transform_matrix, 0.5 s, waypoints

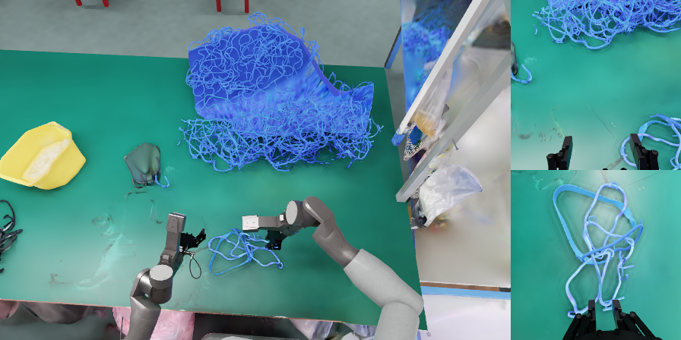R 451 -28 109, -3 34 -94, 100 8 0, 21. L 464 227 142, 80 -13 -59, -16 -99 0, 70. Camera 62 -5 1261, 50 3 -87, 6 -100 1
right matrix: -0.079 0.996 -0.031 0.451 0.936 0.085 0.343 -0.028 0.344 -0.002 -0.939 0.109; gripper: 0.021
left matrix: 0.578 -0.163 0.800 0.464 -0.092 -0.987 -0.135 0.227 0.811 0.004 -0.585 0.142; gripper: 0.070

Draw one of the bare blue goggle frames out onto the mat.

right matrix: -0.121 0.992 -0.040 0.448 0.934 0.127 0.335 -0.006 0.337 0.003 -0.941 0.052; gripper: 0.020
